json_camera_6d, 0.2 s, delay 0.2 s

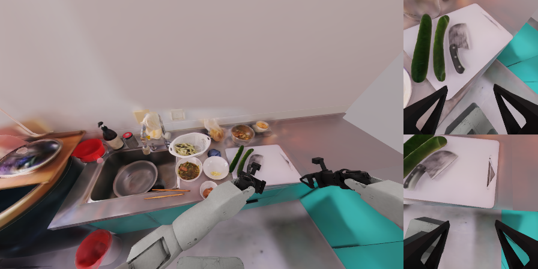R 595 242 682, -11 29 95, 98 -15 16, 89. L 291 264 705, 51 21 83, 78 30 -55, 89. Base. Camera 998, 0 -72 -69
{"right": {"position": [0.595, 0.242, 0.682], "rotation": [-0.186, -0.947, 0.263, 0.976, -0.148, 0.157], "gripper": 0.089}, "left": {"position": [0.291, 0.264, 0.705], "rotation": [0.369, -0.929, 0.007, 0.776, 0.304, -0.552], "gripper": 0.089}, "base": [0.000, 0.000, 0.000]}

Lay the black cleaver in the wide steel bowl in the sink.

{"right": {"position": [0.595, 0.241, 0.682], "rotation": [-0.185, -0.947, 0.262, 0.977, -0.148, 0.157], "gripper": 0.089}, "left": {"position": [0.291, 0.264, 0.705], "rotation": [0.369, -0.930, 0.007, 0.776, 0.303, -0.553], "gripper": 0.089}, "base": [0.020, 0.003, -0.009]}
